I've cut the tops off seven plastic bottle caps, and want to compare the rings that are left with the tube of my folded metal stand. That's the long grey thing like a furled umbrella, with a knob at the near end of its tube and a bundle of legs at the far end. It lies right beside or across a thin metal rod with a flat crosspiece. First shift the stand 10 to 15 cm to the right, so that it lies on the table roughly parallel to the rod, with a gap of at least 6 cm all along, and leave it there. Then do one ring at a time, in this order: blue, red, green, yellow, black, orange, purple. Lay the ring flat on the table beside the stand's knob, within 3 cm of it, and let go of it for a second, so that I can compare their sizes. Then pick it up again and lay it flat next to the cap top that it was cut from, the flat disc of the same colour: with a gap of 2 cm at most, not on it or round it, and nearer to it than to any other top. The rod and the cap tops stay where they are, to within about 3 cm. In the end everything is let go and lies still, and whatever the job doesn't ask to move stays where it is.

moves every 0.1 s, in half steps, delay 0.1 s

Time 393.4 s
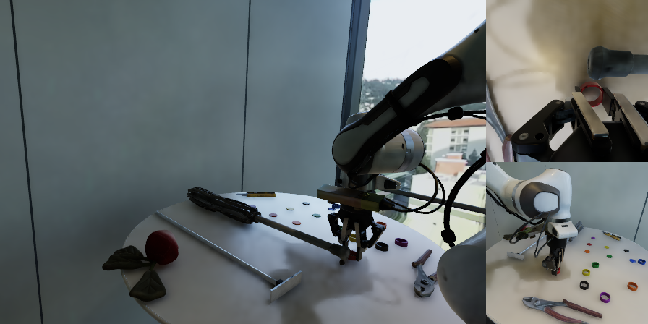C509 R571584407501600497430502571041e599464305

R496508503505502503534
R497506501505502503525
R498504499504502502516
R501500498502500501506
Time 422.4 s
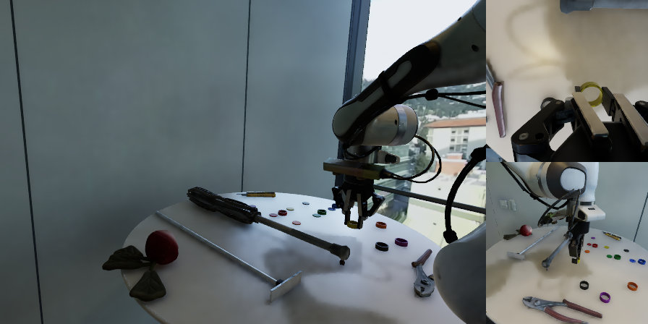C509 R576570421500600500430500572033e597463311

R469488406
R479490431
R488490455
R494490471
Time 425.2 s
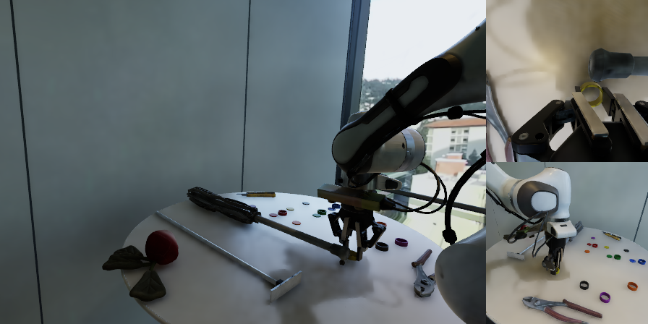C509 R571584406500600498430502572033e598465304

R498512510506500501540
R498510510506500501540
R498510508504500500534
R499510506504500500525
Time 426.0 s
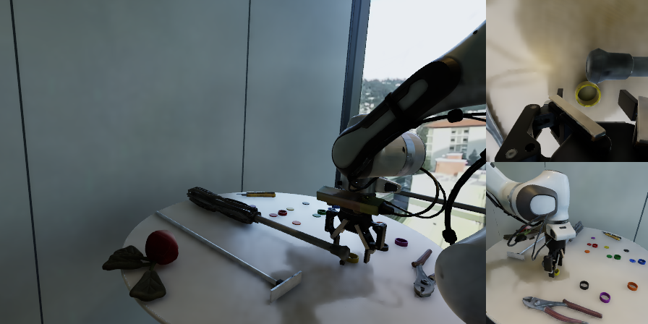C509 R570585407500600500430500572075e598465304

R504498502
R504498502
R504498502
R504498502
R504498502
R504498502
R504498502
R504498502
hold
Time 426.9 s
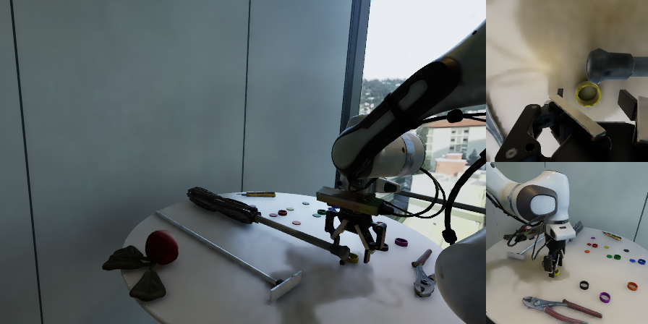C509 R570585407500600500430500572075e598465304

hold
hold
hold
R500502500499500502460
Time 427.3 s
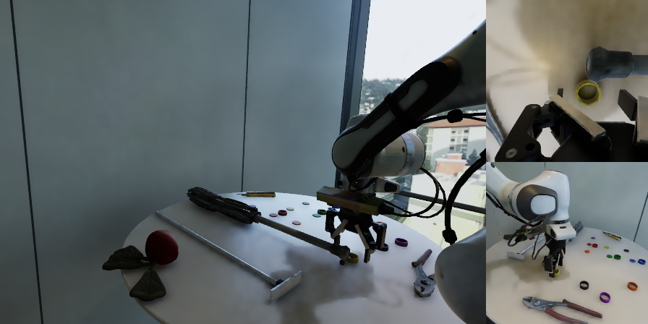C509 R571585408500600500430500572075e598464304

R500504500499500502460
R500504500499500502460
R498504499499498502460
R498502499499498502460
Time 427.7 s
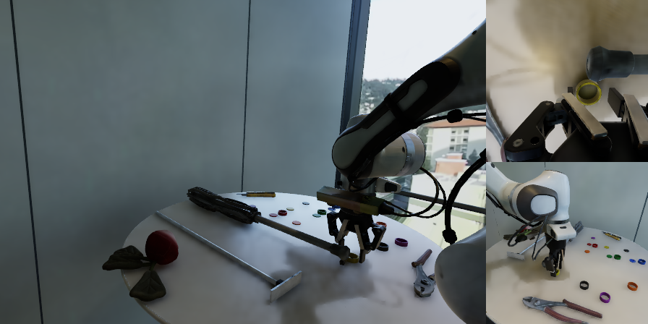C509 R571585408501600500431500572042e598464304

R498502499499498502460
R498502499499498502467
R498502499499498502467
R497488501499498502467
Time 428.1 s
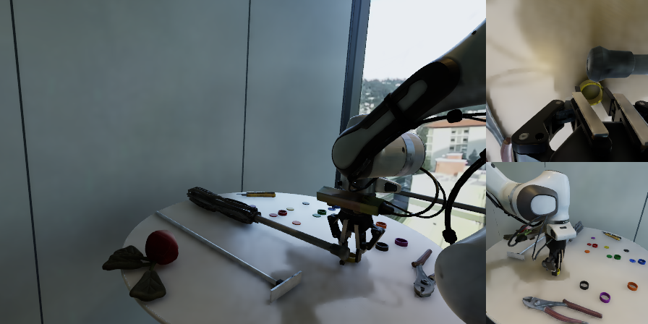C509 R571585408501600500431500572033e598464304

R499474502
R493446523
R492422540
R484420581
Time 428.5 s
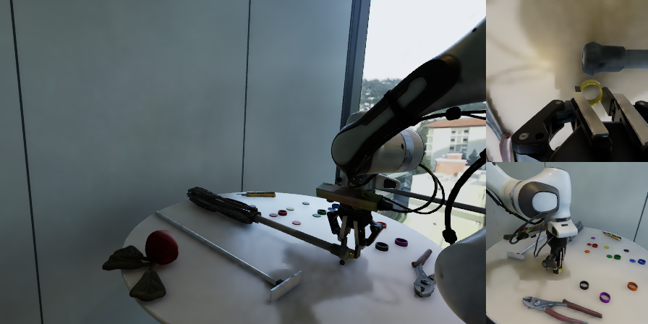C509 R570580411500600501431499572032e597464306

R479428612
R473458638
R470486654491498500490
R464504662491498500490
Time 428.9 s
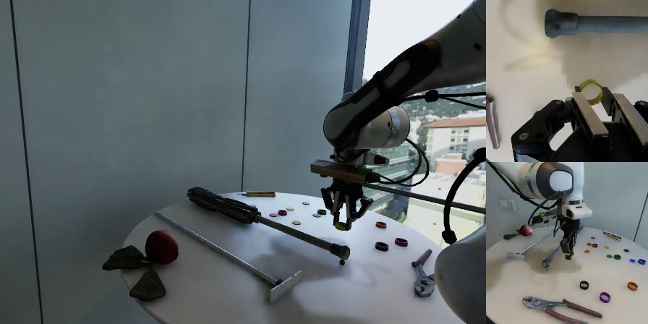C509 R569570429501600505431497572033e594463317

R459510668490498502490
R457510672490498502490
R457506672492498503490
R457502672492498503490
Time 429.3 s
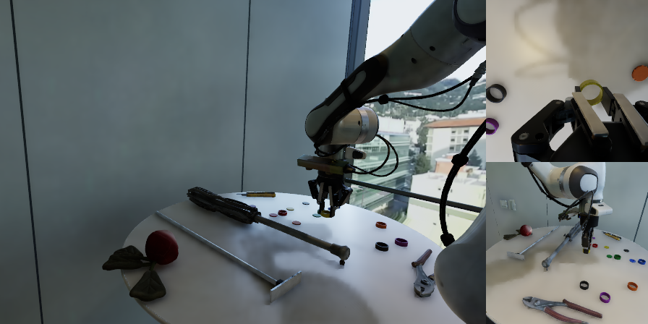C509 R565571454501600504431498572032e588464340

R456500669492498503490
R456498669492498503490
R456498669492498503490
R457498668492496503490
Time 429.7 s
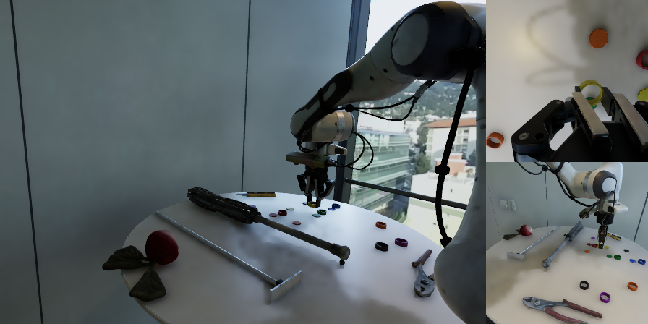C509 R562572478502600503431499573032e581472362

R459498664494496504490
R463512642494498504490
R467524619496498505490
R470532583496498505490
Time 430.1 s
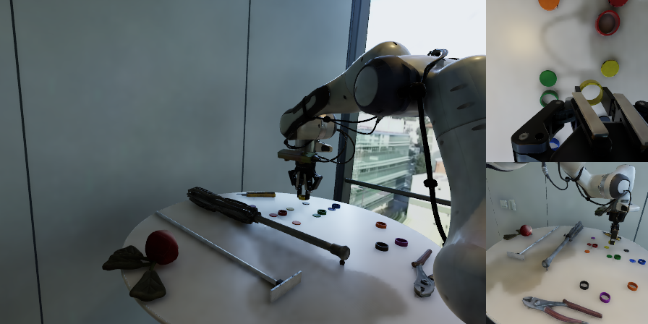C509 R558574499502600502431500573032e577485379

R475534554496496505490
R478520527496496505490
R480508510496496505490
R482492500495498506490
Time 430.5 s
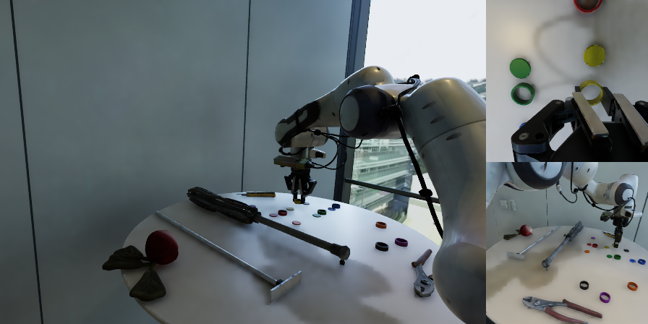C509 R557581506503600502431501572032e575494387

R482486496497498507490
R483484494497498507490
R484484492497498507490
R484486492495498506490
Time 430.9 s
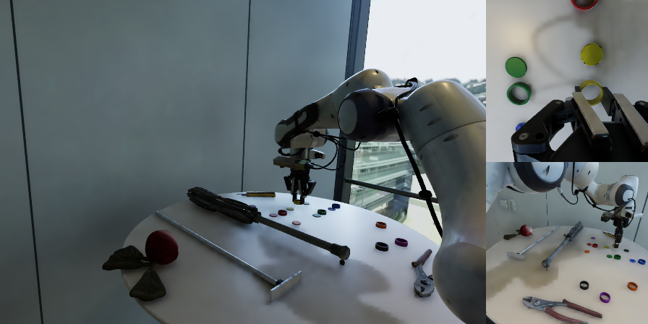C509 R557581507503600502431501572032e575495388

R485486491496498505490
R487488494
R491494496
R493498497
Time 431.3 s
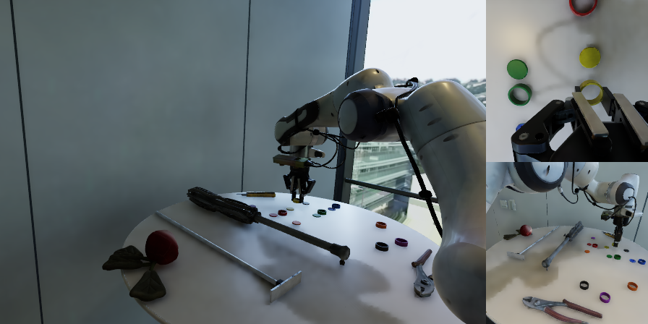C509 R556579506501600500430500572032e575495388

R496500498
hold
hold
hold
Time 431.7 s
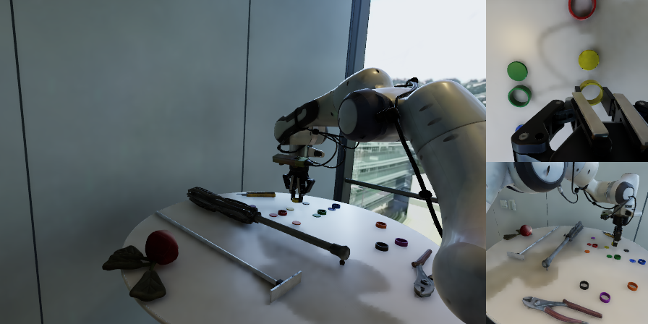C509 R555579506500600500430500572032e575496388

R500502504
R501502507
R501512512
R504520515
R503528512
R505534509
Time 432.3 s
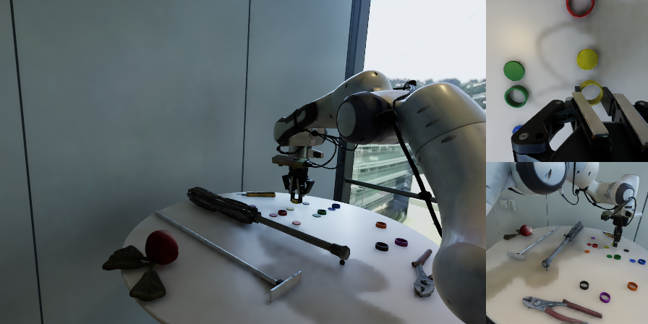C509 R555581507501600499430501572032e575497389

R503528508
R502518510
R501508512
R501502512
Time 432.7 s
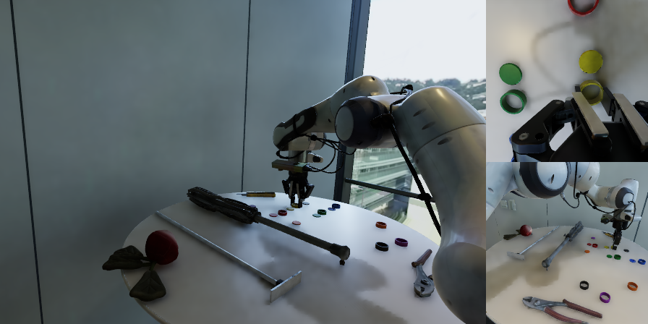C509 R555585506501600498430502572032e575499390

R501504512505500503519
R501504512505500503519
R502504510504500502519
R502504505502500501512
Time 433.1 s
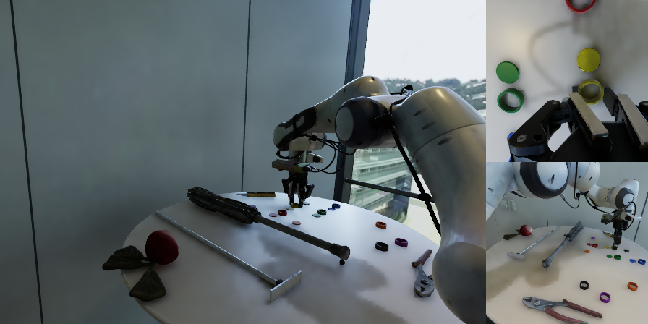C509 R556585507500600499430501572049e575499390

R502488501
R500472500
R502446492
R506422483
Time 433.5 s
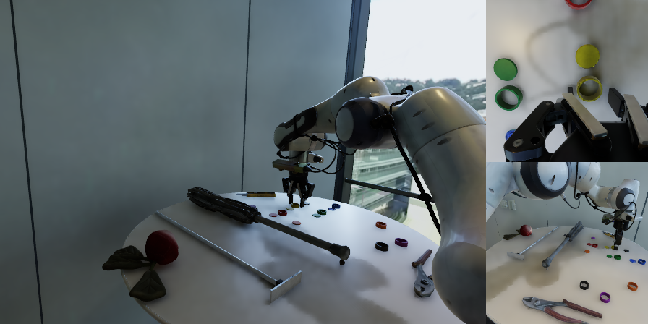C509 R556583509500600501430500572052e575498390

R522420448
R536424418
R556448376
R570470345495500497500
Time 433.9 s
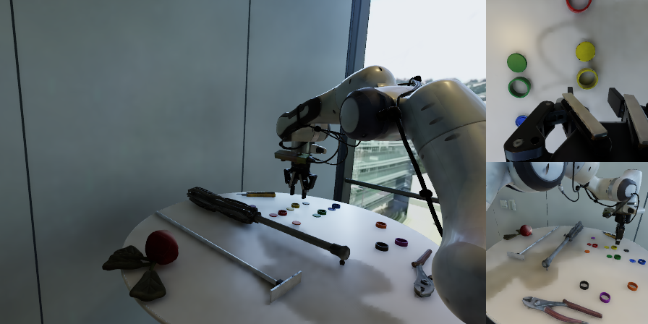C509 R558573505499600502430498572052e577491384

R580486323496500498510
R586494311497500496510
R588496301499498497507
R587496300
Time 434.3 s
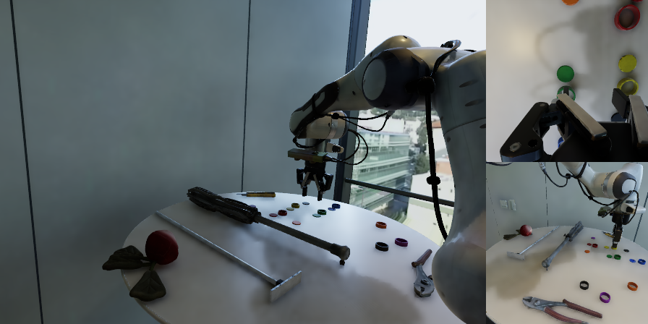C509 R569572485499600500431499572062e582477369

R587496300
R585496303
R584496305
R582494309
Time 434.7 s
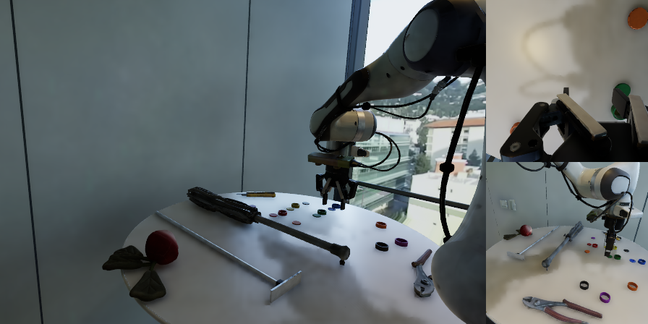C509 R581572461499600499431500572062e588466348

R580494314
R577494320
R569502338
R561510354
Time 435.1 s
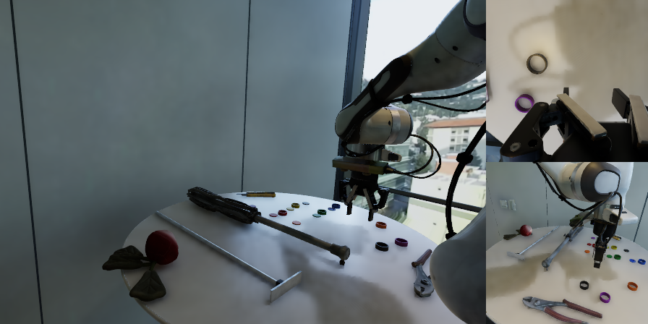C509 R593572438499600498431500572062e594462328

R544520392
R529528423
R517526453
R513522473
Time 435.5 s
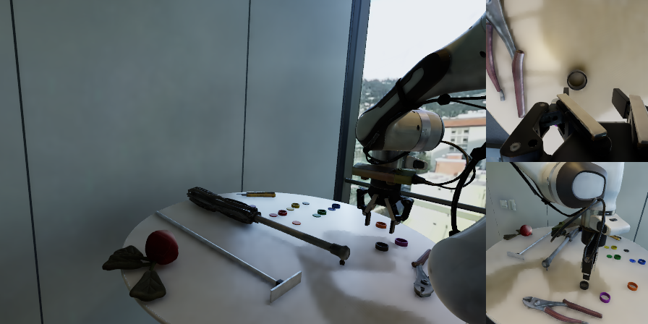C509 R597575426498600500431499572062e596462315

R512512484
R512506488
R514502489
R514502489
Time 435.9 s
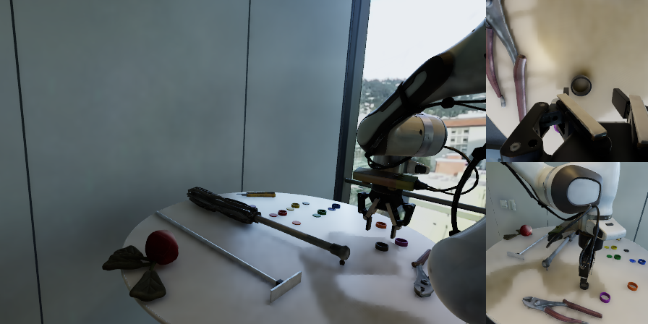C509 R597576425498600500431499572062e597463314

R514502489
R511500490
R506498492
R502498496
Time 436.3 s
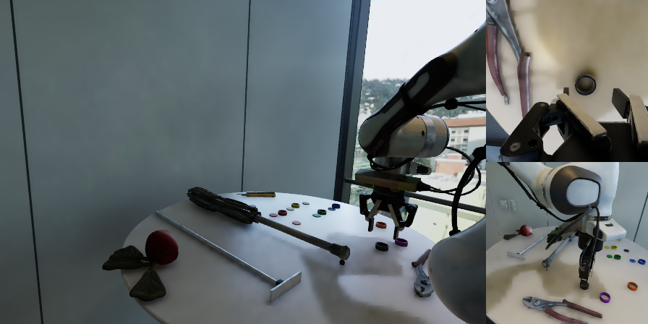C509 R599577424500600500430500571062e597463313

hold
hold
hold
hold
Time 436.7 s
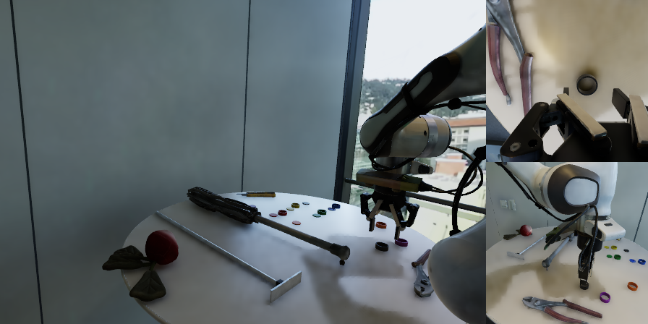C509 R599576423500600501430499571062e597463312

hold
R499508502
R498516499
R498530499
R499542502
R501546503
R501544503
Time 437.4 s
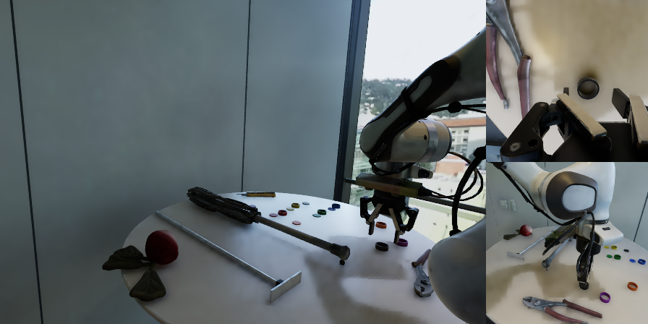C509 R598580423500600501430499571062e597463314

R500534504
R500524504
R500514504
R500510504
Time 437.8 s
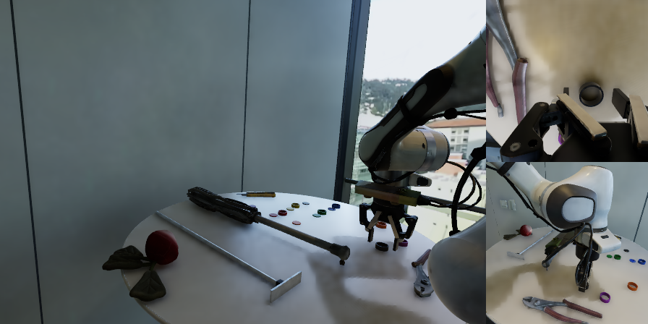C509 R598584423500600501430499571062e597462316

R500506504498502499460
R500506504498502499460
R500506504498502499460
R500506504498502499460
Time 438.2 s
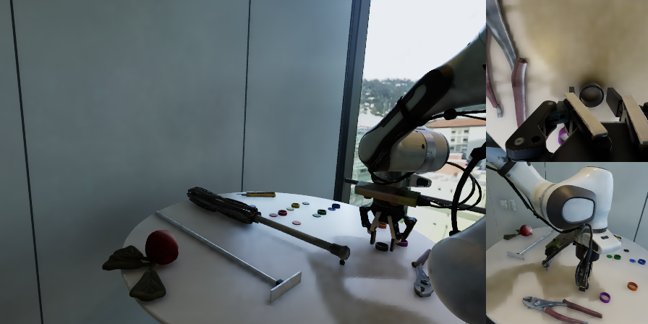C509 R598584423500600501430499571038e597462316

R500506504498502499462
R500504504498502499467
R500490504498502499467
R500478504498500499467
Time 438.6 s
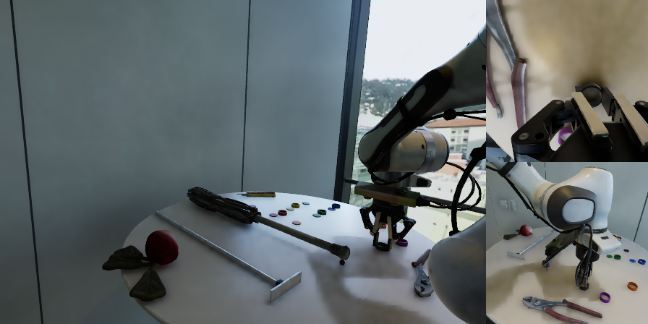C509 R599585423500600501430499572032e597462317

R492448498
R485420491
R453406469
R423402451
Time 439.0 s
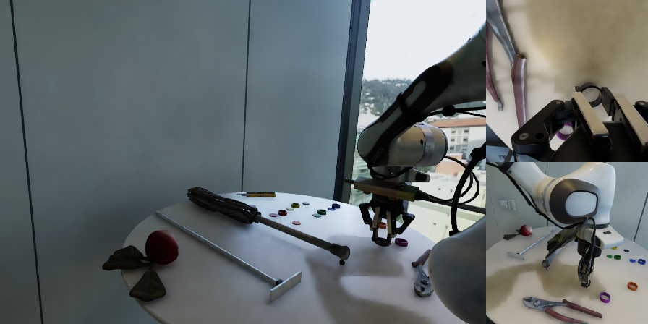C509 R597579424500600501430500572032e597463314

R393422430
R378444417
R383468415
R394484415
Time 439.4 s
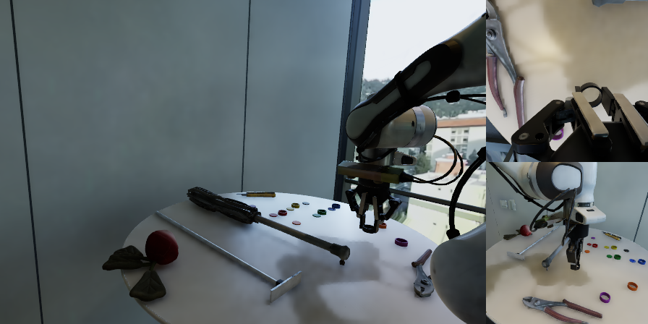C509 R582570418502600501429501571032e597464305

R426490432497502505490
R450492446497502505490
R473490459497502505490
R484490468496502505490
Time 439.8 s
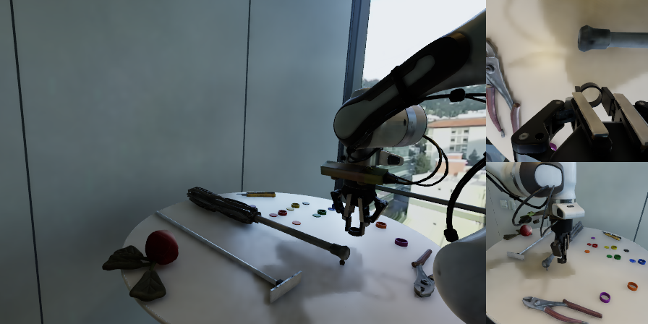C509 R573570412502600502430500571032e598466300

R487490472496502505490
R488490474496502505490
R488490474496502505490
R488490474496500505490
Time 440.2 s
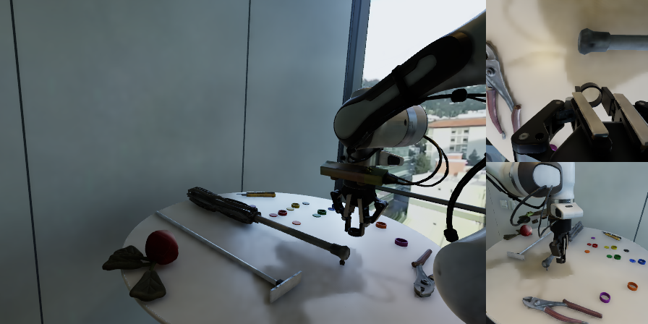C509 R573570411502600501430500572032e598466298

R490490478
R496492485
R498496490
hold
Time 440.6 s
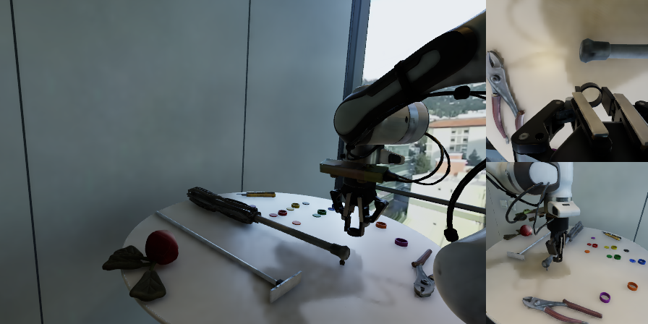C509 R571568408500600500430500572032e599467297

hold
R501502503
R501502503
R500502504
R500502504
R500502504
R500502504
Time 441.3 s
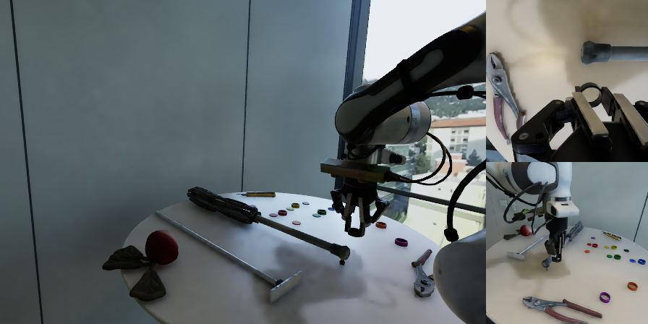C509 R571568408500600500430500572032e599467296

R500502504
R502502505
R502500505
R502500505
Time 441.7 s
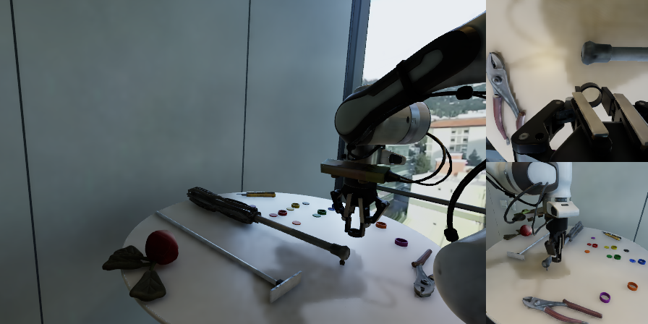C509 R571569408500600500430500571032e599467296

R502498505
R502498505
R502506505
R500514504
R500536504
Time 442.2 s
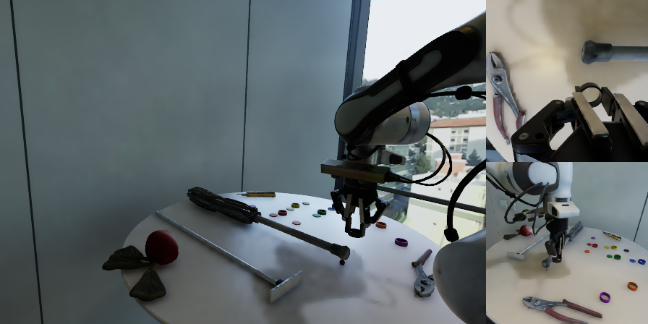C509 R572569408500600499430501571032e599467297

R498556504
R500570500
R501576498
R502568496
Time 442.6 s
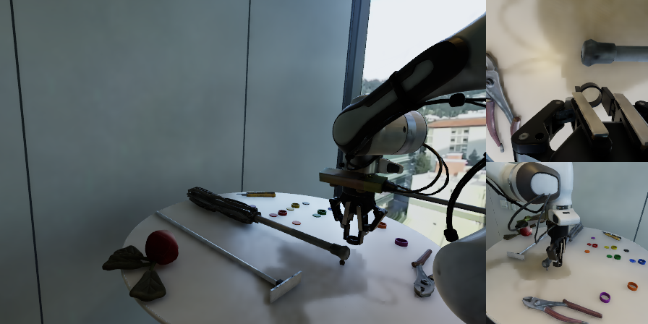C509 R571577409500600499430501571032e597465301

R500558496
R500542496
R498528495
R497516496
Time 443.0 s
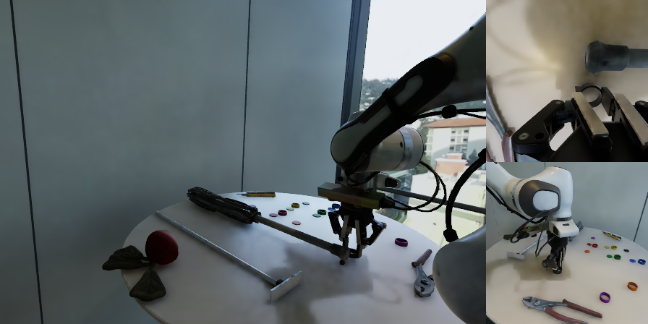C509 R571584409500600499430501571032e596464305

R497510496
R497506496504500502540
R497506496504500502540
R498506495504500502540
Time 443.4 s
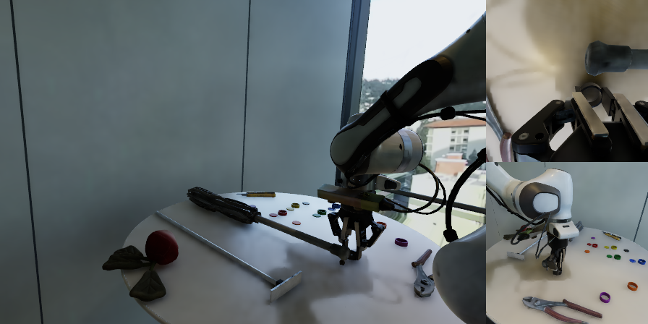C509 R571584409500600499430501571041e596464305

R498506495502500501535
R498506495502500501525
R499502497502502501516
R499500497502502501507
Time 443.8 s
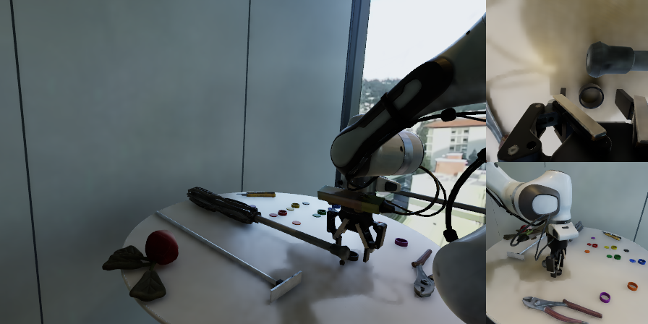C509 R571585408500600499430500571076e596464305

hold
R499496497
R498496499
hold
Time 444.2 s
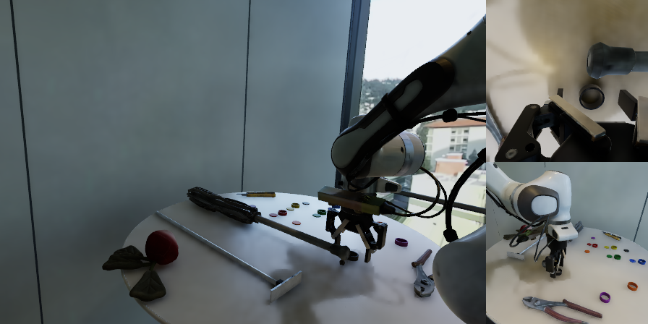C509 R571585408500600500430500571076e596464305

hold
hold
hold
hold
R498502499500500500460
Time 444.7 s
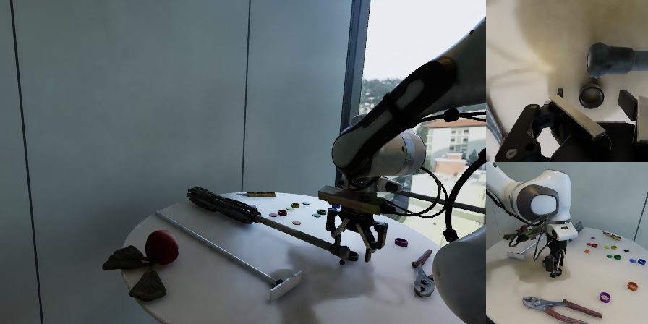C509 R571585408500600500430500572076e597464304

R498504499500500500460
R500504500500500500460
R500502500500500500460
R502502501501500498460
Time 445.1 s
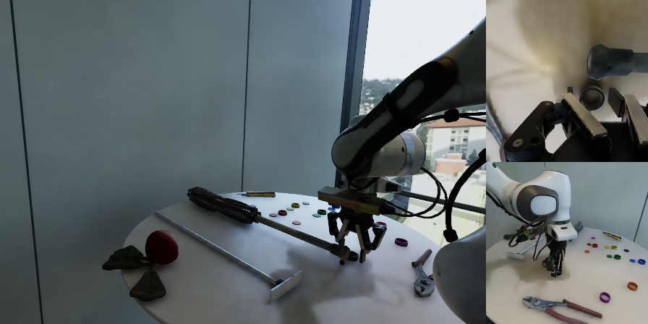C509 R571585408500600500430500572042e597464304

R501502503501500498460
R501502503501500498467
R501502503501500498467
R501486503501500498467
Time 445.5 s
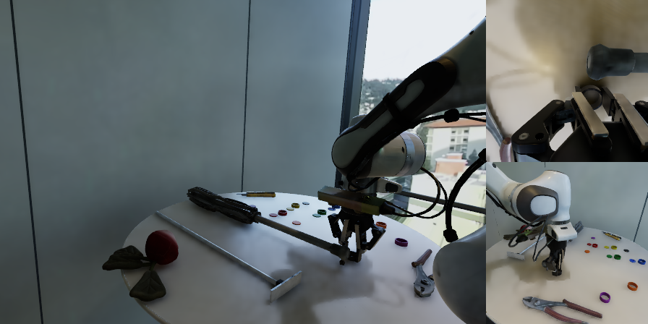C509 R571585408500600500431500572032e597464304

R501470503
R504442530500504500490
R505416555498510499490
R509416599496520498490
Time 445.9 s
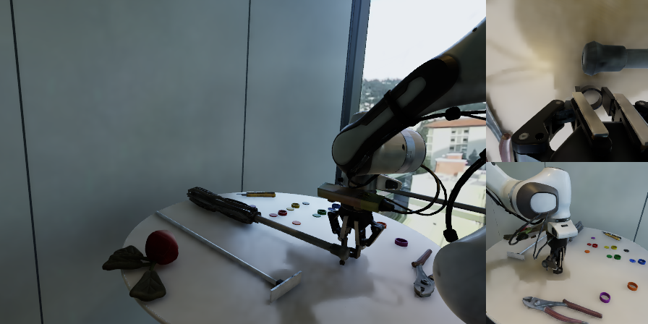C509 R570580411499600503432497573032e596464305

R514428635495528497490
R518462661490532498490
R519490677487534499490
R517510687486536498490
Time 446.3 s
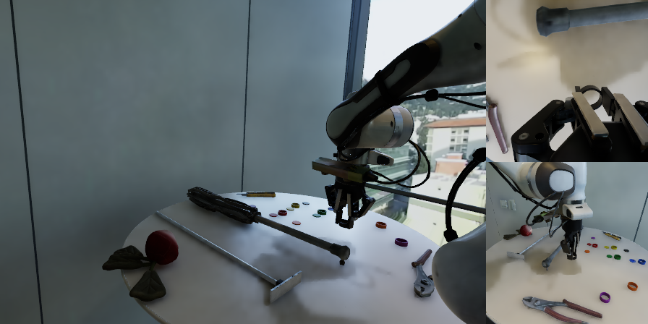C509 R572569431499600506443494582032e594463316

R515516690486536498490
R512516693487536499490
R512514691487536500490
R512510691488536501490
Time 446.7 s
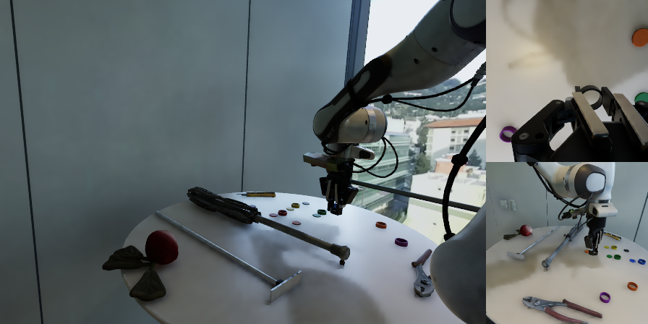C509 R574570457500600505459495591032e589464341

R512508691488536501490
R512508691488536501490
R512510693488536501490
R511512686490536502490
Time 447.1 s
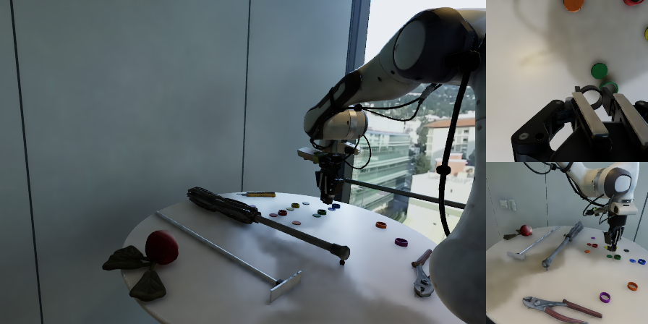C509 R575570483500600504477496597032e585474364

R511512680491536500490
R509526652491534500490
R507536627493530501490
R505548588493522501490
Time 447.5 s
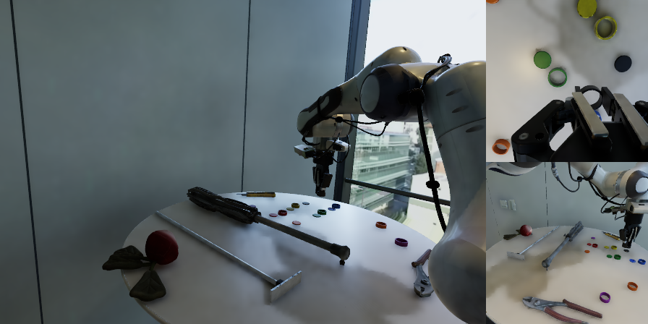C509 R577572506501600503495497600032e583488383

R505552560492514503490
R504542535492508503490
R505528518494504504490
R506514507495504502490
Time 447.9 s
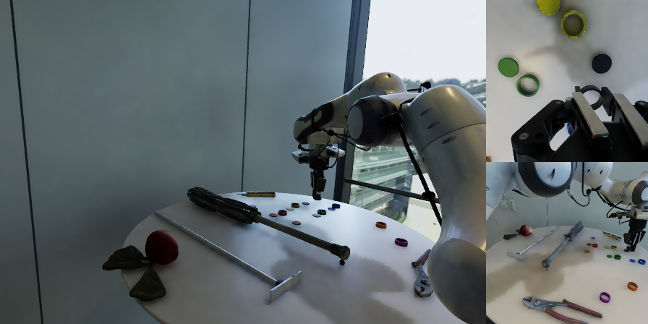C509 R577579513501600502500498600032e582498391

R506504501495502502490
R505502498495502502490
R506502496494502504490
R507504494492502503490
